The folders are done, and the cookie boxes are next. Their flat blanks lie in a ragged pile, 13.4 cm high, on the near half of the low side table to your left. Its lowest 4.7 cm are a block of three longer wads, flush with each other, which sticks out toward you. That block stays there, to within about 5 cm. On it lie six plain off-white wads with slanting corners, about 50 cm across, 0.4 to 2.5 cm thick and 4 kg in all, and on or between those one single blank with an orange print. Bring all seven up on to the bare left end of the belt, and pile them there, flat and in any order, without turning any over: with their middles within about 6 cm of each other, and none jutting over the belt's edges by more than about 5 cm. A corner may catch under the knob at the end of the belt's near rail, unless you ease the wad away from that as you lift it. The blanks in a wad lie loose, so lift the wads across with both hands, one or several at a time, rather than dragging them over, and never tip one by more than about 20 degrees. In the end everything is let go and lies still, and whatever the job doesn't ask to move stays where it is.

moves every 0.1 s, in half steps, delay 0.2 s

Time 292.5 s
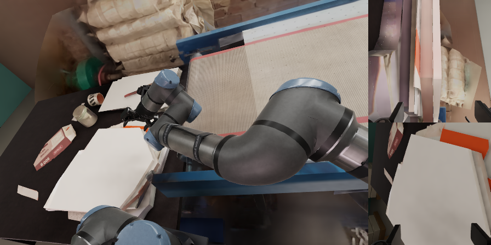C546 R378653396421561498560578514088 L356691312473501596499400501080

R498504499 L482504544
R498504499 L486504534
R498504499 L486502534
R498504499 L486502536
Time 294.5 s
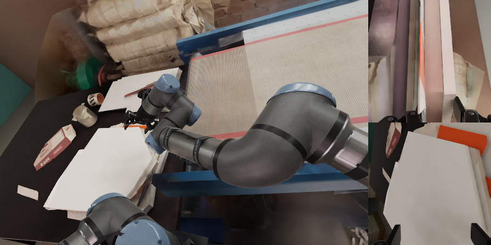C546 R377657396421561498560578514088 L350693326470501595499400501041

R496512499 L496456501499498488490
R498510499 L496458501499500488490
R498510499 L494456501499500486490
R498508499 L494456501497500486490
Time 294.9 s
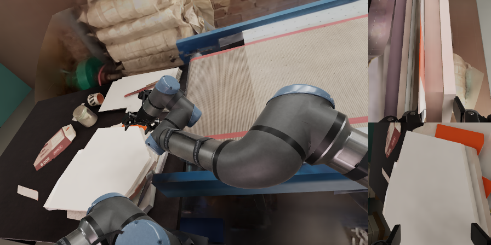C546 R377659396421561498560578514088 L350689326470503595496400501040

R498508499 L494454501497500486490
R498506499 L494464501497500488490
R498506499 L494466501498500490490
R498506499 L494468501498500490490
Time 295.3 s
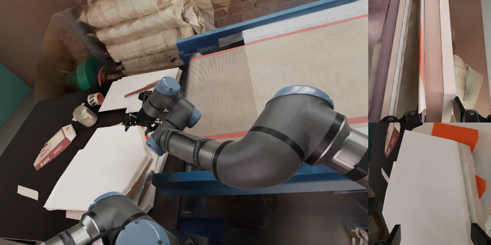C546 R376660395421561498560578514088 L349684326470505595490401502040

R498506499 L494468501498500490490
R498506499 L494468501498500490490
R498504500 L494474501498500492490
R498504500 L494476501498500492490
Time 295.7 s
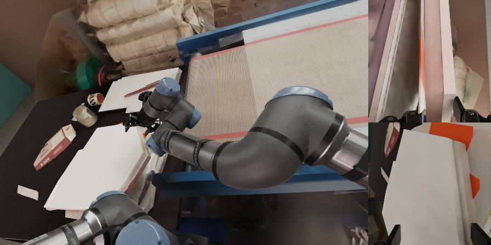C546 R376661395421561498560578514088 L349680326470507595486401503040

L494478501499500494490
R500504500 L497478503499500494490
L497480503499500494490
R500504500 L497480503499500494490
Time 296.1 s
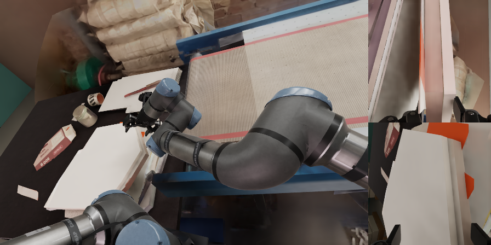C546 R376661395421561498560578514088 L348677326471509595483402504040

L496482501499500494490
R500502498 L496484501
R498502499 L496486501
L496488501499500496490
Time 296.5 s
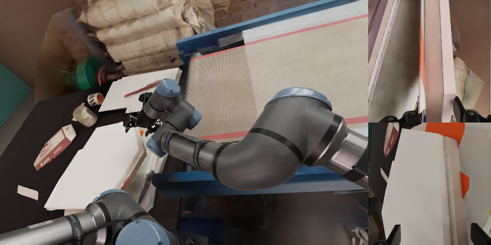C546 R376662395421561498560578514088 L347675326471510595481402505040

L496488501
R500502500 L496488501
L498490500501500496490
L498490500
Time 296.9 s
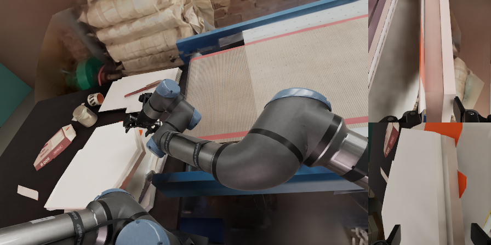C546 R375662395421561498560578514088 L347673327471511595479402505040

R500502500 L498490500
L498492500
R500504500 L496492501499500496490
L496492501
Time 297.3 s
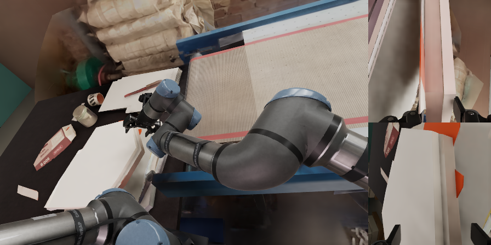C546 R375662395421561498560578514088 L347672327471511595478403505040

R498504500 L496492499
R498504500 L496492501
R498504500 L498492500
R498504499 L498492500500500498490
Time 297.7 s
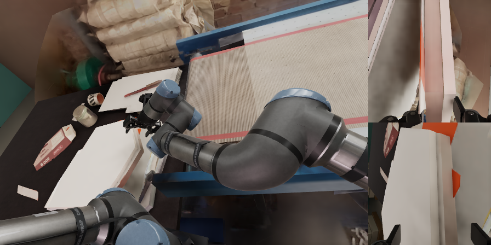C546 R375663395421561498560578514088 L347671327472512595477403505040

L498492500
L498494500
L498496500
hold
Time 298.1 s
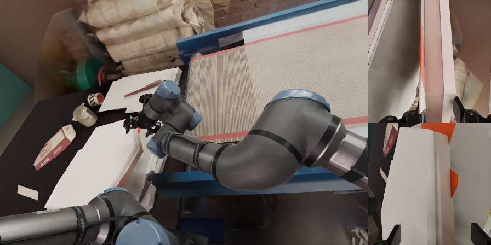C546 R375663395421561498560578514088 L346670327472512595476403505040

hold
hold
hold
hold
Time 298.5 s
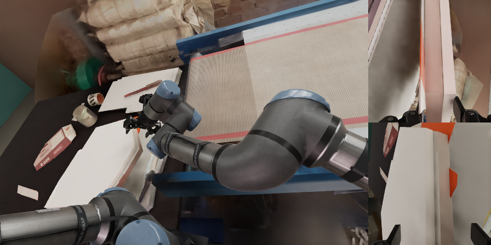C546 R375663395421561498560578514088 L346670327472512595476403505040

R491504504501502498500
R481508507503504497500
R476514510505506497500
R471516509505506497500
R471518509505506497500
R473516509505506497500
R475516508503504497500
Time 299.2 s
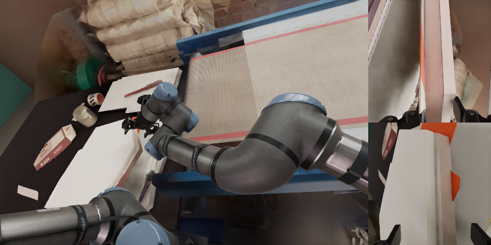C546 R372664396422562501562577514088 L346670327472512595476403505040

R479516505
R480516503
R482514502
R484514502
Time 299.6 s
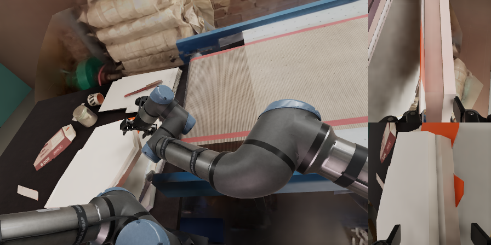C546 R369666397422563504563577515088 L346670327472512595476403505040

R486512501
R488512501
R490512500
R490510500
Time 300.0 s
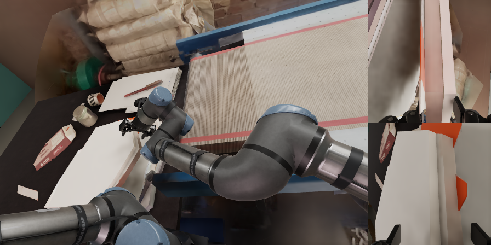C546 R367668397422563504563576515088 L346670327472512595476403505040

R492510500
R492508500
R494508499
R494508499
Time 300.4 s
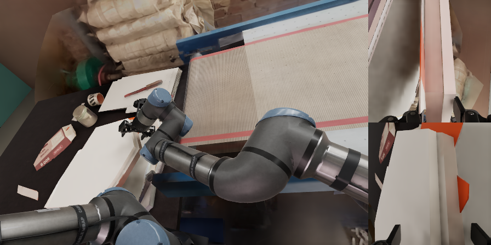C546 R366669397422563504563576515088 L346670327472512595476403505040

R494508499
R494506501
R494506501
R494506501
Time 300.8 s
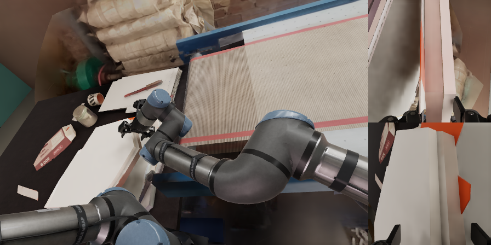C546 R365669397422563504563576515088 L346670327472512595476403505040

R494508499
R494508499
R494508499
R494508499
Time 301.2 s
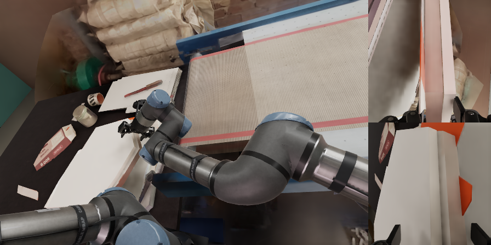C546 R365670397422563504563576515088 L346670327472512595476403505040

R496506501500500500460
R498504500500500500460
R498504500500500500460
hold
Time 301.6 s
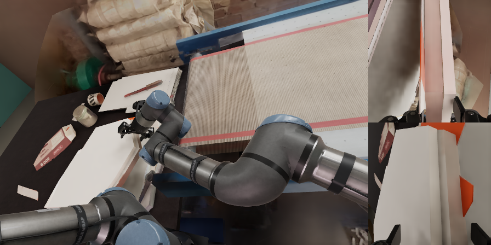C546 R364670397422563504563576515088 L346670327472512595476403505040

R500502500500500500460
R500500500500500500460
R500502500500500500460
R500502500500500500460
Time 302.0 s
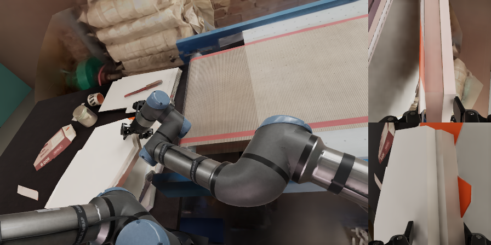C546 R364671397422563504563576515059 L346670327472512595476403505040

R500502500
R500502500
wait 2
R502500500
R502500500
R502500500
R502500500
R502500500
hold
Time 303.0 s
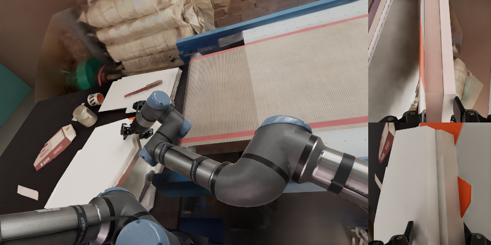C546 R364671397422563504563577515059 L346670327472512595476403505040

L500498500500500500514
R500500498 L499496502502500500508
R500500498506500499490 L499502502504498501516
R500500498510498500490 L497508505509498502516
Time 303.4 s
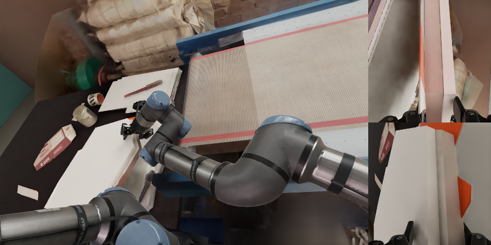C546 R364671397422563504563577515059 L346670327472512595476403505040

R500498500515498501490 L499520502513498503508
R500494498517498502490 L500528502517498502507
R500494500519498502490 L502536501517498504500
R500494500519498502490 L504540501519496504500
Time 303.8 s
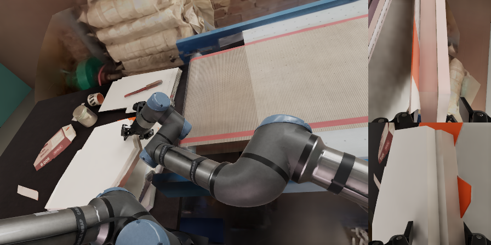C546 R364672397422563506563576517059 L346671327471509595476403502056

R500494500519498502490 L504544501519496504500
R500494500519498502490 L504546501519496504500
R502492500521498501490 L505546503519498504500
R502492501521498501490 L505546503519498504500
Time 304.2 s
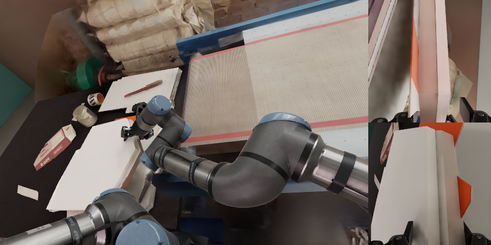C546 R364672397422562510562575523060 L346675327470501595478403494056

R502492501516498500490 L506542499515498503500
R503492503510498500490 L505536495511498502500
R503492503506500501490 L508528482
R501492504 L509520471
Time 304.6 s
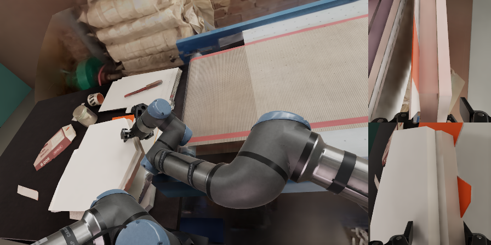C546 R363672396422561513561573530060 L347680328469494595479403487056

R501490504 L511514462
R501490504 L512510458
R501490504 L512508458
R501492504 L514506455
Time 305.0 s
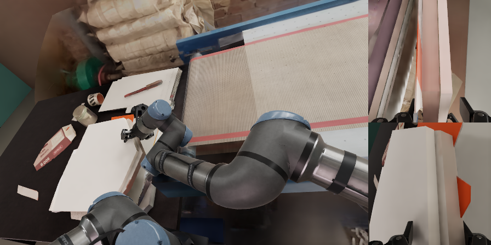C546 R364672396422560514561572531060 L348683325469492595479403485056

R500494502 L514506455
R500496502 L515504453
L515504453
L515504453
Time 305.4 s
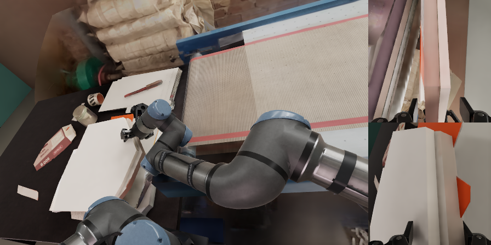C546 R364671396421560515561572531060 L350684320469491595479403484056

L513504460
L511496462498500500513
L511488462498500500513
L511480462498500500513
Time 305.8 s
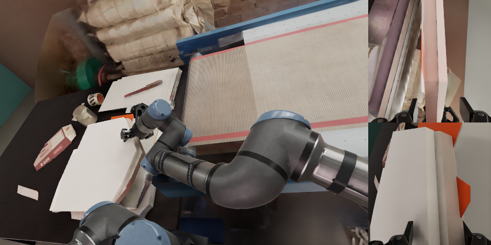C546 R364671396421560515561572531059 L352684314469491595479403484056

L509480469500500500512
L507472478
L504466485
L503460489
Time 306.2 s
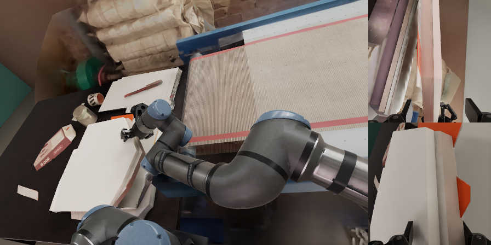C546 R364671396421560515561572531059 L353682310469492595479403485069

L502454491
L502452493
L503458495
L501458498
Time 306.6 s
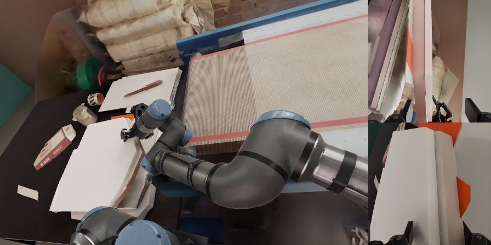C546 R364671396421560515561572531059 L353678308469492595479403485069

L501458498
L502456500
L500452500
L500452500
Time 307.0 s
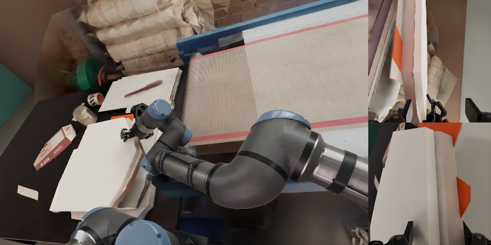C546 R364671396421560515561572531059 L354673308469492595479403485069

L500452500
L500456502
L500466502
L500468502
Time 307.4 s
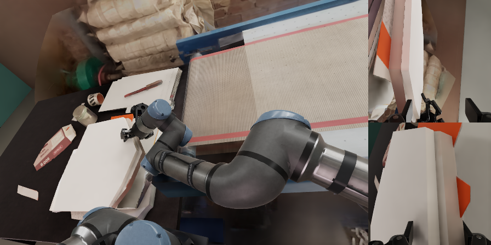C546 R364671397421560515561572531059 L354667307469492595479403485069

L500470502
L500472500
L500472500
L500474500
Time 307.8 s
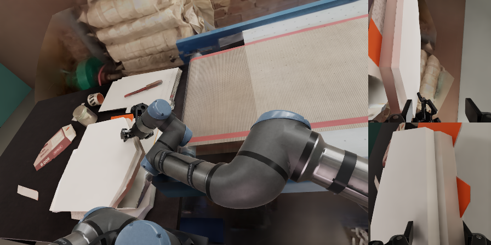C546 R364671397421560515561572531059 L354663308469492595479403485069

L500476500
L500478500
L500480500
L500482502
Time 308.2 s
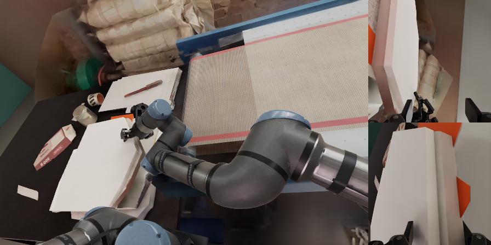C546 R364671397421560515561573531059 L354660308469492595479403485069

L500484502
L500486502
L500488500
L500488500
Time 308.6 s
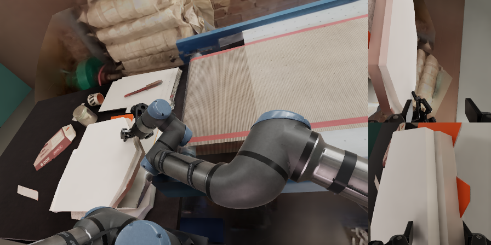C546 R364671397421560515561573531059 L354658308469492595479403485069

L500490500
L500490500
L500490500
L500492502
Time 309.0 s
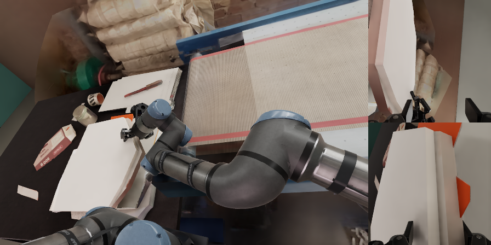C546 R364671397421560515561573531059 L354656308469492595479403485069

L500492502
L500492502
L500492500
L500492500
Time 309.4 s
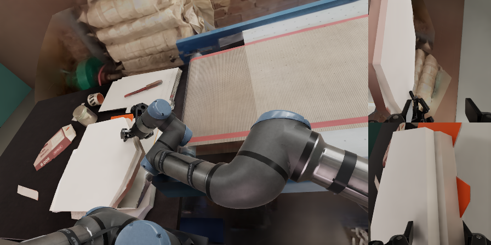C546 R364671397421560515561573531059 L354655308469492595479403485069

L500492500
L500490500
L500492500
L500494500
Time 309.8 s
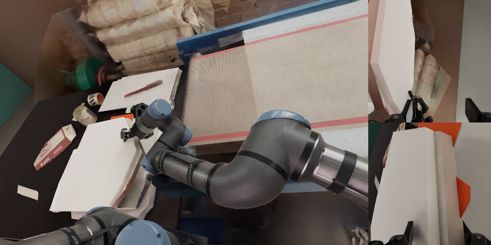C546 R364671397421560515561573531059 L354654308469492595479403485069

hold
hold
hold
hold
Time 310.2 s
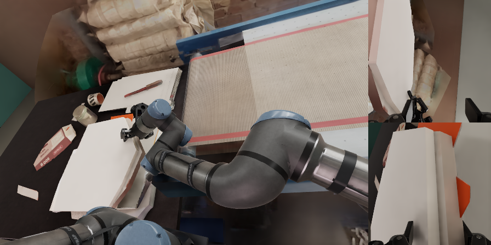C546 R364671397421560515561573531059 L354653308469492595479403485069

hold
L498502499
L493506489500502500500
L484510475500504502500
L472516460499508502500
L458522444499510504500
L440528432499514506500
